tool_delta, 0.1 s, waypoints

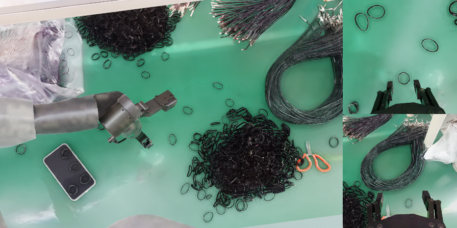R 457 683 221, 4 59 81, 100 -2 -4, 72. L -84 862 247, 11 99 10, 66 0 -75, 40. Camera 896, 0 94 35, 100 0 0

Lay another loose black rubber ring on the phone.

L504500503500499500501
